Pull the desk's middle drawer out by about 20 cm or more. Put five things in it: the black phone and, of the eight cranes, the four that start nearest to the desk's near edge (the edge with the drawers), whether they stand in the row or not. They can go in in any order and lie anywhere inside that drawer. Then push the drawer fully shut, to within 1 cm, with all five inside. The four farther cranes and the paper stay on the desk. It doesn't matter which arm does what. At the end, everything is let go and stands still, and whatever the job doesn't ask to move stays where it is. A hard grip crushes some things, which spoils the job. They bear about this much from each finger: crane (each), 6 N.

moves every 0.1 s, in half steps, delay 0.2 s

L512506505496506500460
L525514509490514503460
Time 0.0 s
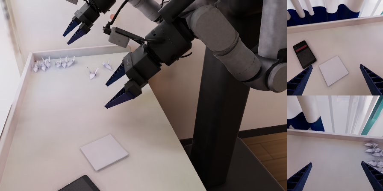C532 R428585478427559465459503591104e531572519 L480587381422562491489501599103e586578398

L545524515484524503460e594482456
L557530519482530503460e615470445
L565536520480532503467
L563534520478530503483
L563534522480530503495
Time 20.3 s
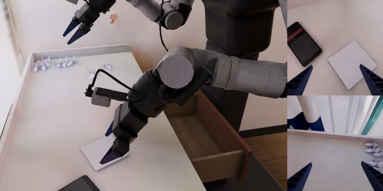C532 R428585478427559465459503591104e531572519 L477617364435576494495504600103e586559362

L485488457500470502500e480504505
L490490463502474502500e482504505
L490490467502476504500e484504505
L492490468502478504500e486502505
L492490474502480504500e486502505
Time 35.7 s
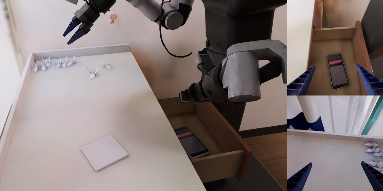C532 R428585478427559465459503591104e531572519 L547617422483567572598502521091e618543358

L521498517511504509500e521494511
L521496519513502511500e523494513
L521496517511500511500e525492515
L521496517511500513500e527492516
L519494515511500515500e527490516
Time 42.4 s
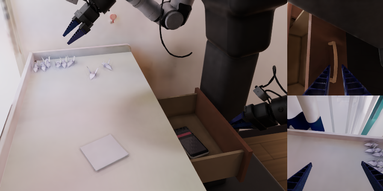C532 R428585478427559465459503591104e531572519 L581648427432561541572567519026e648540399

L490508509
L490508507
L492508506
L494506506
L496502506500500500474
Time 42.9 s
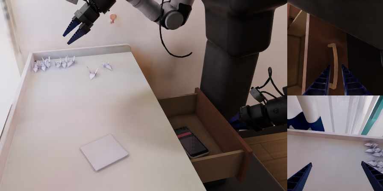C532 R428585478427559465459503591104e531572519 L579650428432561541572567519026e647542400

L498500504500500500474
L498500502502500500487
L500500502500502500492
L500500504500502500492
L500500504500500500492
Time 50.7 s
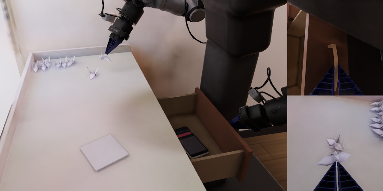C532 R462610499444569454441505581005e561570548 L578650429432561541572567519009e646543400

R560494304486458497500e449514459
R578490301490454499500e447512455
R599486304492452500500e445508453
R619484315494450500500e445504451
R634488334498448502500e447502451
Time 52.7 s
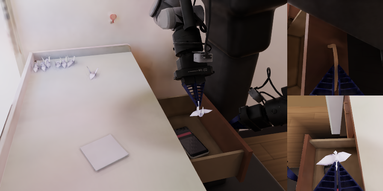C532 R547613406518570431403501475005e527570516 L578650429432561541572567519009e646543400

hold
R502520500
R500540500
R500562504
R500574504
R500568506
R500568506e502500502
R502572502e500500498
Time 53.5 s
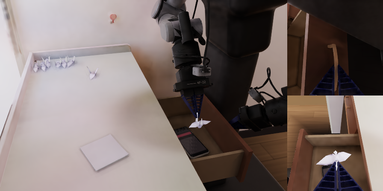C532 R547625406518570431403500474005e529571517 L578650429432561541572567519009e646543400

R500572504
R500570504
R502572502
R502562506
R502548504
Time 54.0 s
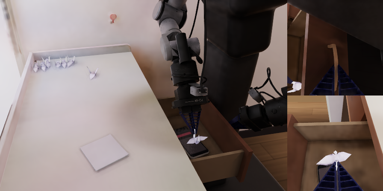C532 R546642405518570431403500474005e531572516 L578650429432561541572567519009e646543400

R502542502
R502538502
R500536504
R500518502500500500521
R500506502500500500521
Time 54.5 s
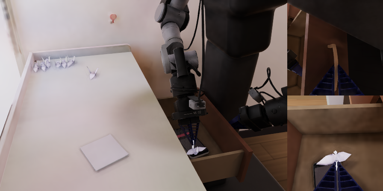C532 R547653406518570431403501475005e532573513 L578650429432561541572567519009e646543400

R500480504500500500513e483494509
R498460508e477492519
R495438510
R491428511
R483410511
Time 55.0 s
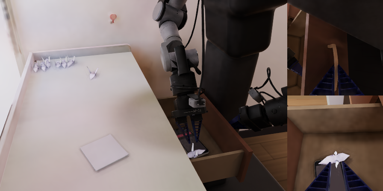C532 R547650408519571432403501475025e530572515 L578650429432561541572567519009e646543400

R481400513
R479394511
R481394511
R481398511
R481400513
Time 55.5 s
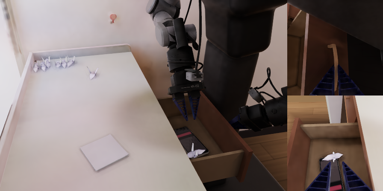C532 R543627412519571432403501475025e523568522 L578650429432561541572567519009e646543400

R485424509
R488444505
R494472504
R496488500
hold
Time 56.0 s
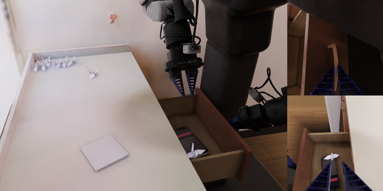C532 R539609414519570432403501474025e516563524 L578650429432561541572567519009e646543400

hold
R488500501500502502500e500500502
R460500502500506506500e502500504
R422500507503510512500e502502508
R385502515507514516500e505502510
R355500527509518517500e507502514
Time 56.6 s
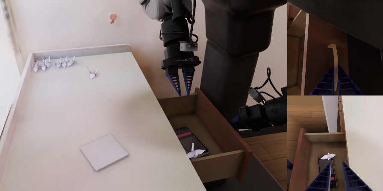C532 R534608414515571431403497476025e516562525 L578650429432561541572567519009e646543400

R334500546511522517500e507502518
R322502571513526517500e507502522
R317504597517528515500e509502523
R325506623521528511500e511502523
R340506644520528507500e512502525
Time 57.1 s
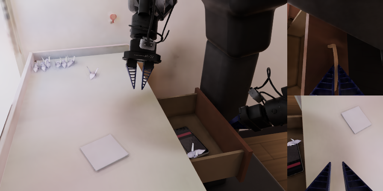C532 R495608426492578438402483491025e517563528 L578650429432561541572567519009e646543400

R363508660520526503500e514502529
R388510671520524497500e514502529
R414510671518524493500e514500527
R440510666514522491500e514500527
R463512652511518489500e516500525
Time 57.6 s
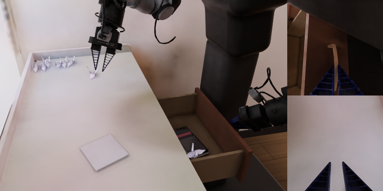C532 R460610464477588457403479508025e520563535 L578650429432561541572567519009e646543400

R480510633507514488500e513500521
R490508607505512490500e511500517
R497506578504510492500e509500514
R501504546502506496500e506500508
R501502520e504500504
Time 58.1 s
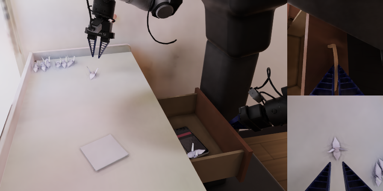C532 R452612497481593467403486518025e523563540 L578650429432561541572567519009e646543400

R502502508
hold
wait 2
R496518494504500498509
R491538485508500498509
R490548473510498497505
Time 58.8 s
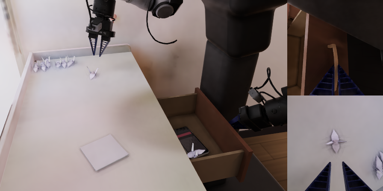C532 R452613502481593469403487520027e524563541 L578650429432561541572567519009e646543400

R492546474508498498500e480486503
R495538478506498498500e481482511
R498524494506498500500
R498520492
R496520492
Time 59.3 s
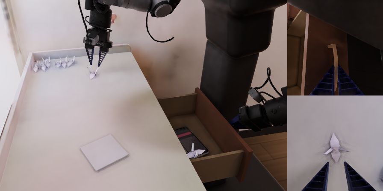C532 R450622497483595475403487519033e520562539 L578650429432561541572567519009e646543400

R498522492502500498500e490492503
R498514494e488488507
R498512498
R500514494
R498516494
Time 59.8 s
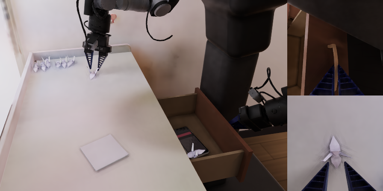C532 R449627496483596476403487519033e519561539 L578650429432561541572567519009e646543400

R498514494
R498512496
R500506496
Re496494508
Re496494508
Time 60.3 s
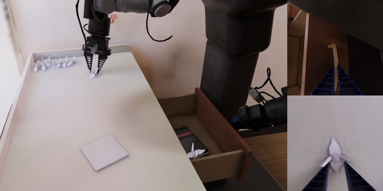C532 R449630495483596476403487519033e518561538 L578650429432561541572567519009e646543400

hold
hold
hold
R500500498500500500487
R500500498500500500487
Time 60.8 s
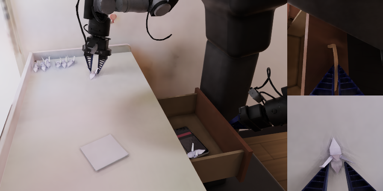C532 R449630495483596476403487519033e518560539 L578650429432561541572567519009e646543400

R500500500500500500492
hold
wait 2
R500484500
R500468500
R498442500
